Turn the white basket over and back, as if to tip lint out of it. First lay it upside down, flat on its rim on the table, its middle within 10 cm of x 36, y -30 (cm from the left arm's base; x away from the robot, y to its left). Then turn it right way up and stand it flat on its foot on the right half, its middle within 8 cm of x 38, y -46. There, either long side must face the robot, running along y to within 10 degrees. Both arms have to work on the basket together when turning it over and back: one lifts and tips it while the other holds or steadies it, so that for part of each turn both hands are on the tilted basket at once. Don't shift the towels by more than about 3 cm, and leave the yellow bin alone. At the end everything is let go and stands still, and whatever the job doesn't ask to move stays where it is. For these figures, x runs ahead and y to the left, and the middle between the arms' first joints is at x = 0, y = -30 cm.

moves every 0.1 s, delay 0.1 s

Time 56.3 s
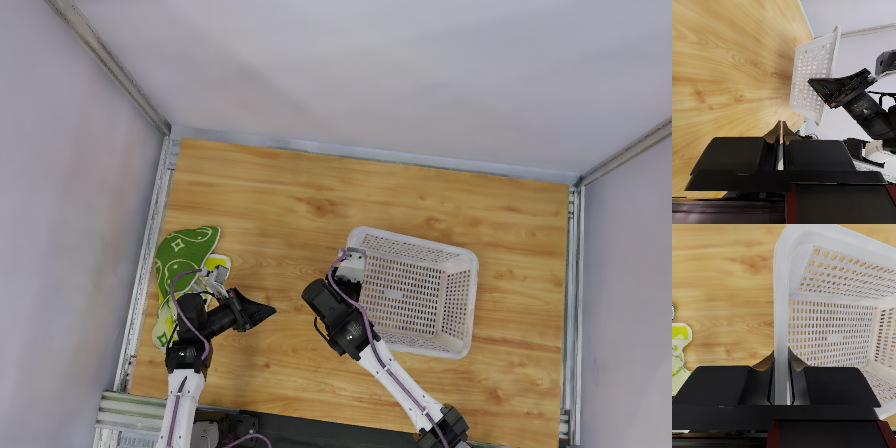C578 R500812282509573567599502485012 L458812266576542550548412501000

R553555491488501468490 L483498513505494505500
R553548489488500469490 L486497512505495504500
R554539490488500471490 L491496509504497503500
R552544491489501473490 L496494506504499502500
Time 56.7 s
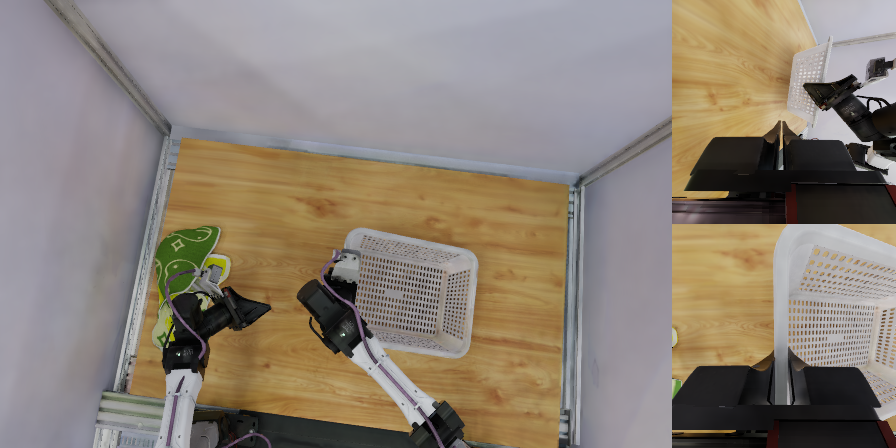C578 R499819282512573567599497485012 L454813269571544554552414502000

R548555491489501474490 L498494505503500501500
R548554491488501474490 L499493504
R545559491487501475490 L500493504
R542561492487502478490 L500494503
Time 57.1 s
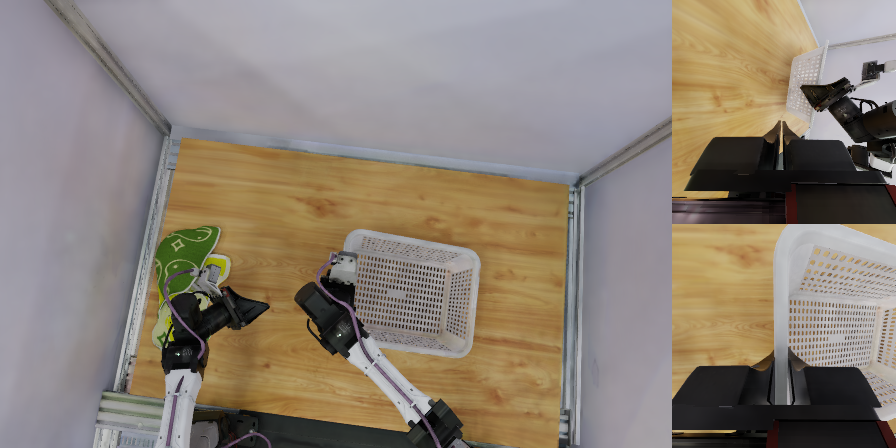C578 R499823282516572568599491486012 L454812269571544555552415501000

R541562493488502480490 L501496501
R539563493488502482490 L501498500
R539555492488503483540
R539548492488503485540
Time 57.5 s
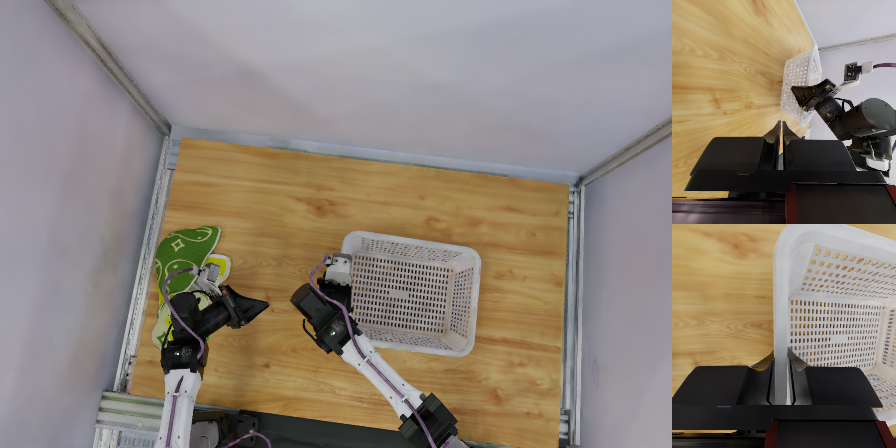C578 R499830282519571568598487487017 L454811270571544556553415500000

R541542492488503485540
R548537487486502481521
R551536485485501479517
R553537483484501478510
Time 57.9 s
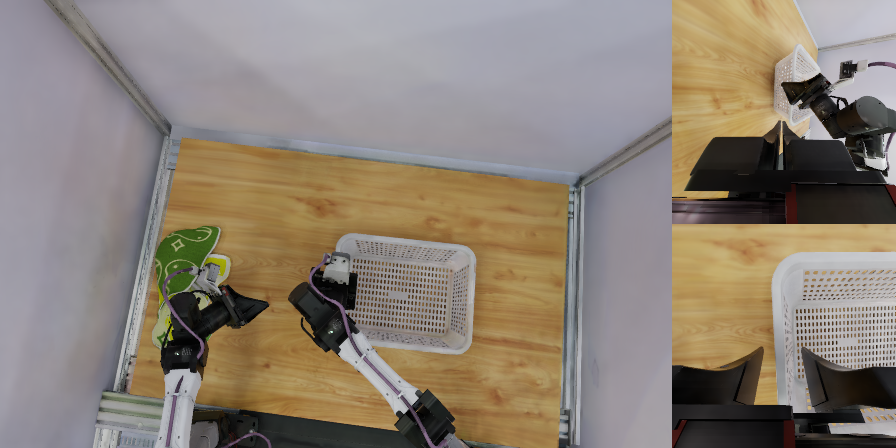C578 R496833284516570569598492484069 L454811270571544556553415500000

R549535482484500479500
R544528485486500481500
R532516486489499485500
R517491482493499489500
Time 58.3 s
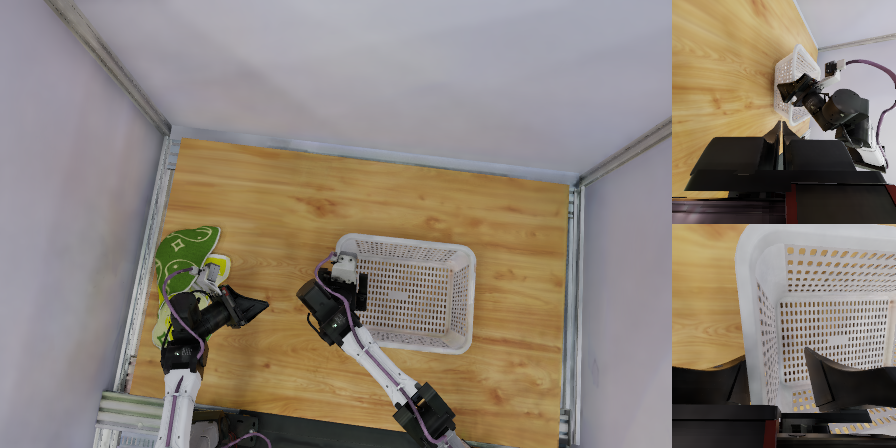C578 R505840283524574563597482484070 L454811270571544556553415500000

R509473477494499491500
R508469477495499492500
R502456478498500498500
R495446480501500505500
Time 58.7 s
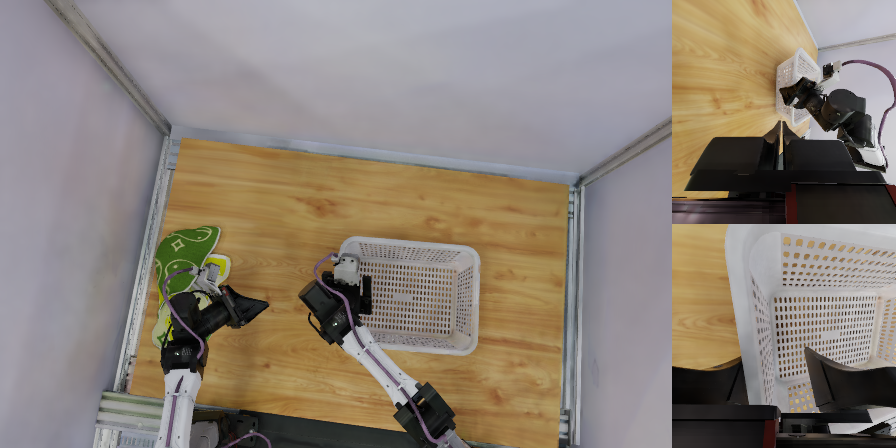C578 R508839278530576558595473487070 L454811270571544556553415500000

R491436481504500509500
R490437485505501511500
R488439487506502514500
R488447488504502514500
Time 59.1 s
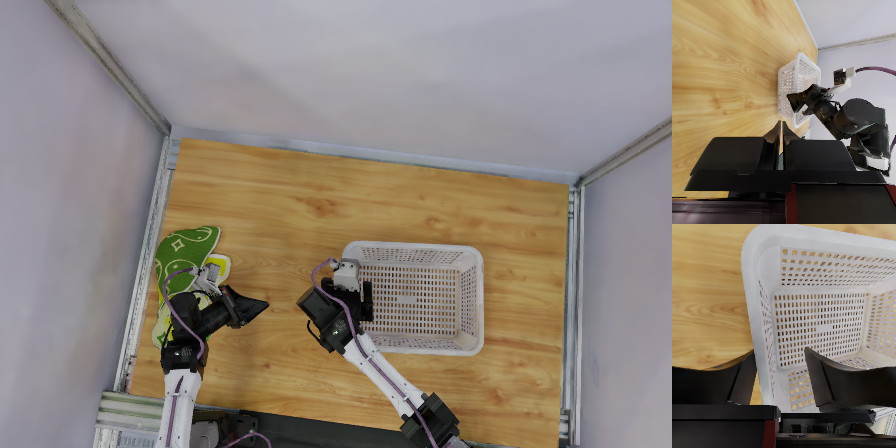C578 R507828275527576559596475487070 L454811270571544556553415500000

R490456487503502514500
R489459487502501513500
R489461488503501513500
R489464488502501512500
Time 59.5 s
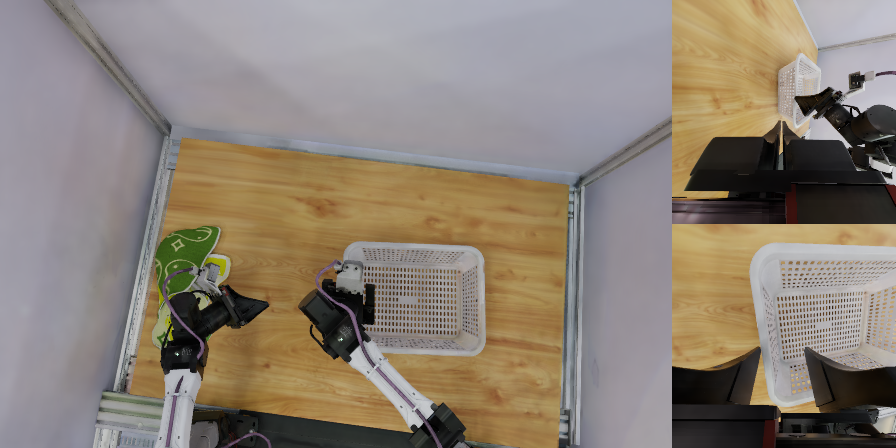C578 R507823273524577559597481486070 L454811270571544556553415500000

R488466489502500512500
R488467489502500511500
R488466489503500512500
R488465490503500512500
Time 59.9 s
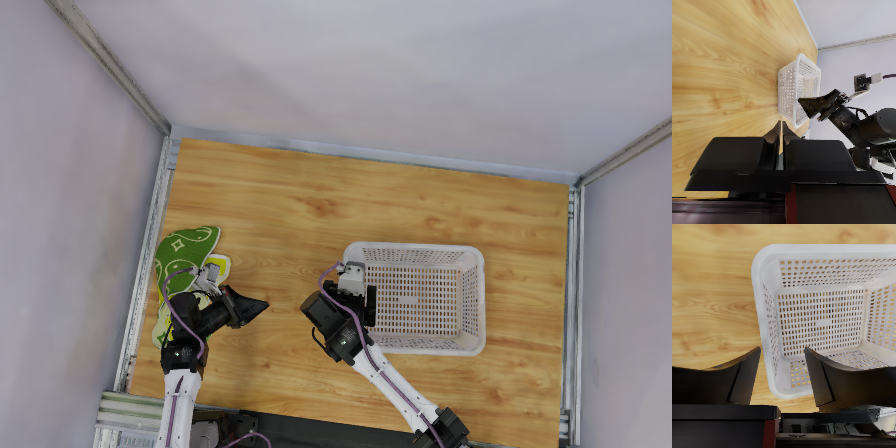C578 R507821272521578559598484486070 L454811270571544556552415500000

R488467491503500511500
R489471492503500510500
R490475492502500509500
R490475492502500508500
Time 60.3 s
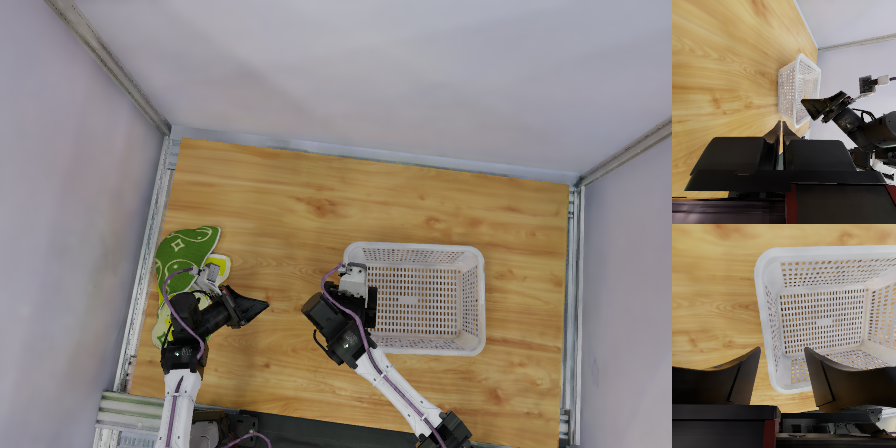C578 R506818271519578560598486486070 L454811270571544556552415500000

R490475493503501508500
R490475493503501508500
R491476494503500508500
R494482496502500506500
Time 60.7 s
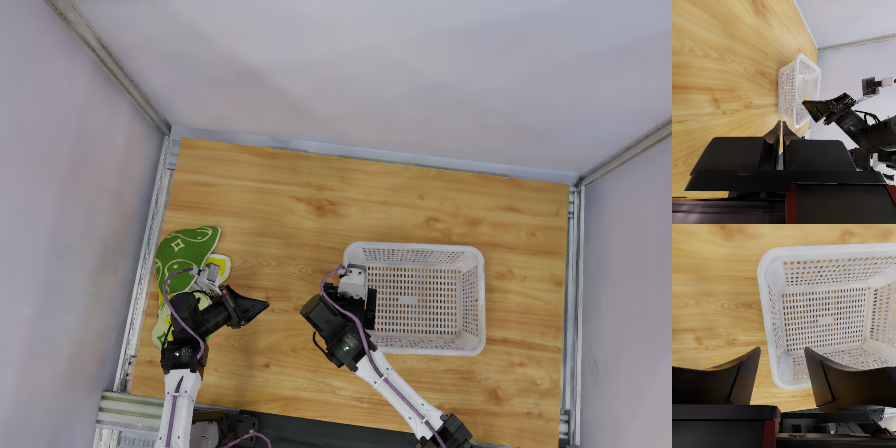C578 R504814270516578561599491486070 L454811270571544556552415500000

R498491499501500503500
hold
R500508501
R501509500
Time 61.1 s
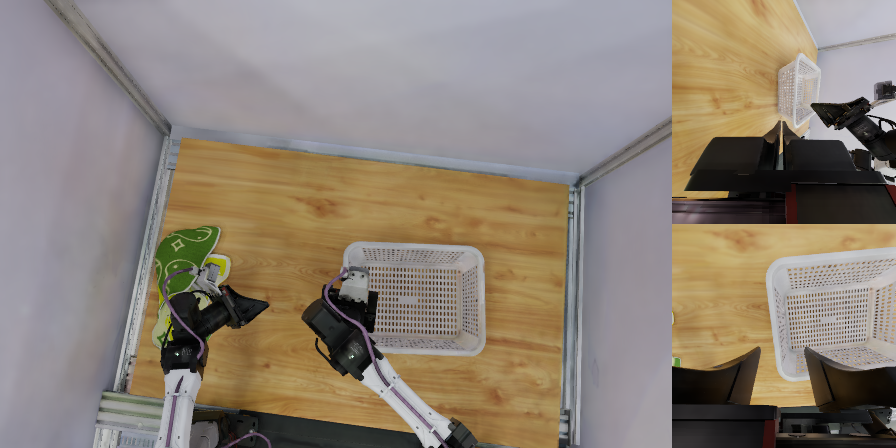C578 R503810269513577562599495486070 L454811270571543555552415500000

R501508501
R501508501
R501508501
R501508501
R501508501
R501507501
R501505500
R501503500
hold
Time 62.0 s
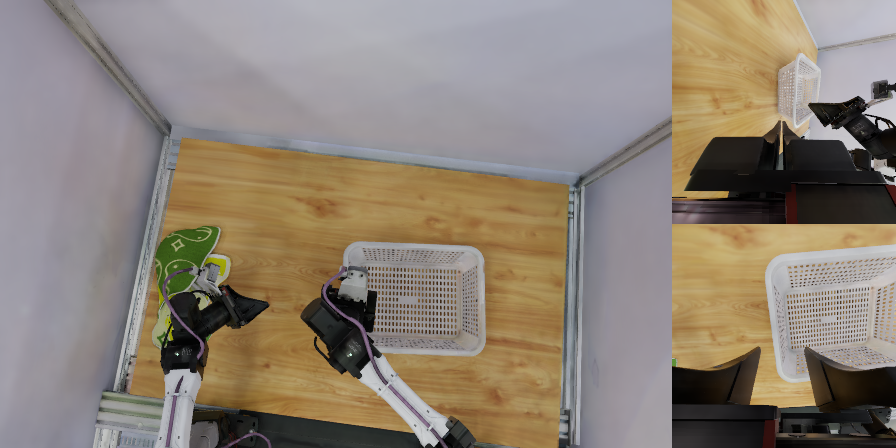C578 R503812269514578562599494486070 L454811270571543555552415500000

hold
hold
hold
hold
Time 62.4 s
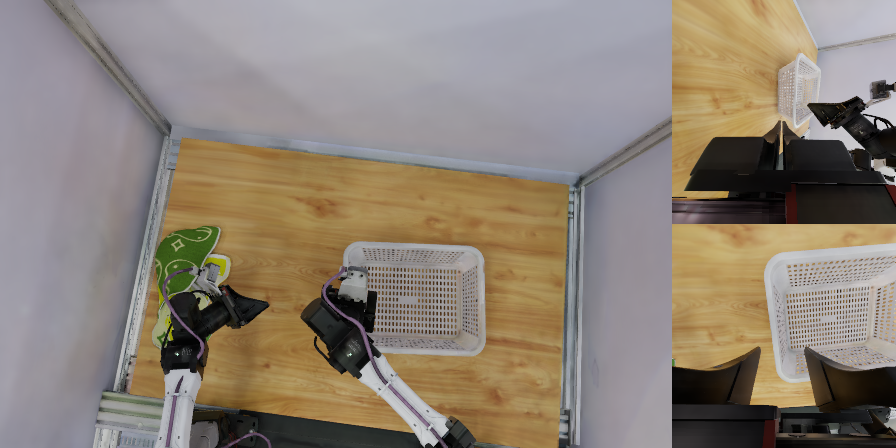C578 R503812269514578561599494486070 L454811270571543555552415500000

hold
hold
hold
hold
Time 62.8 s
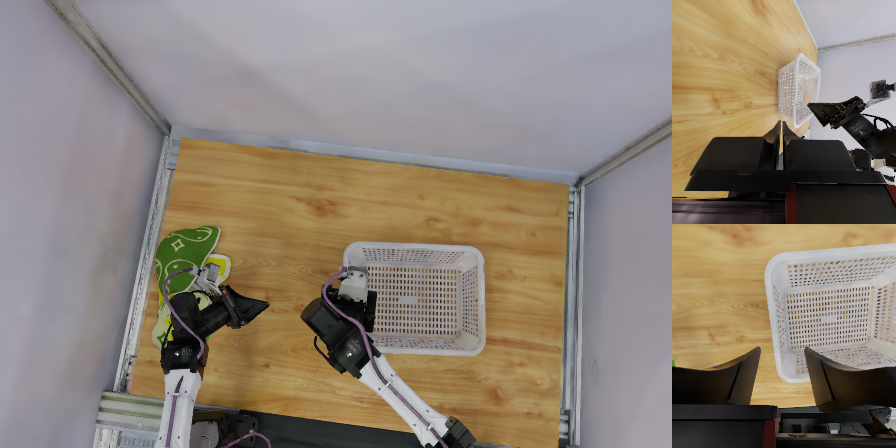C578 R503812269514578561599494486070 L454811270571543555552415500000

hold
hold
hold
hold
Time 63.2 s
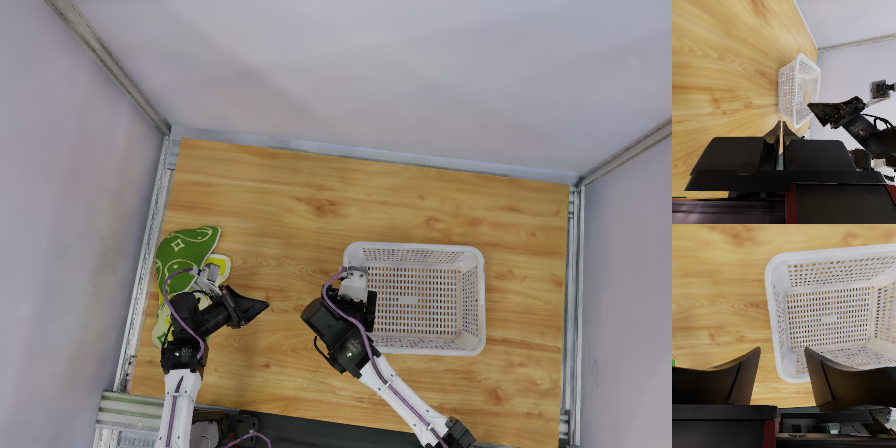C578 R503812269514578561599494486070 L454811270571543555552415500000

hold
hold
hold
hold
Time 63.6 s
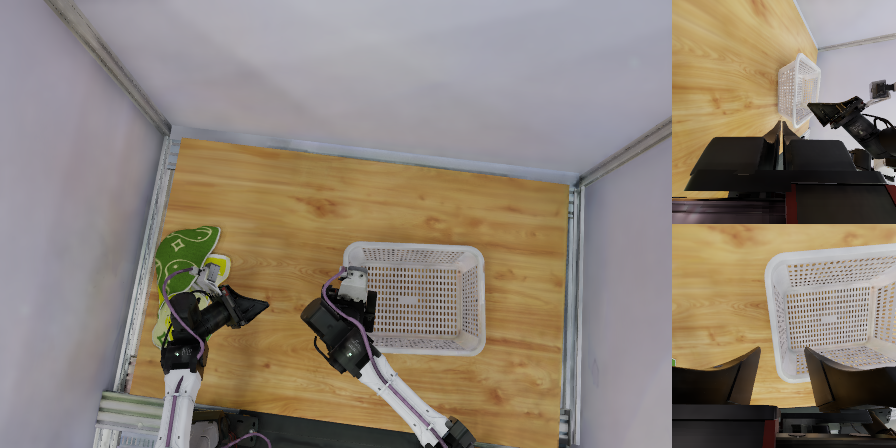C578 R503812269514578561599494486070 L454811270571543555552415500000

done
